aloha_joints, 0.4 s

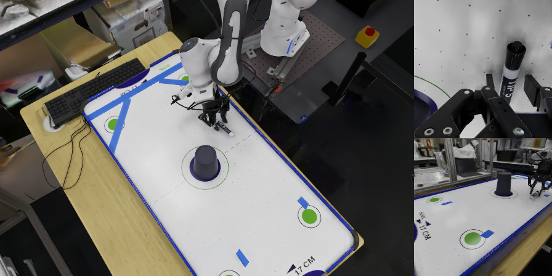R joints -23 20 33 -141 42 156 -128, 452 136 105, -3 43 -90, -100 -7 0, 42. Camera 905 574 1210, -30 -34 -89, -75 66 0
[-0.410, 0.341, 0.570, -2.462, 0.729, 2.716, -2.226, 0.47]

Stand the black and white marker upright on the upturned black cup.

[-0.401, 0.330, 0.561, -2.466, 0.720, 2.708, -2.214, 0.02]
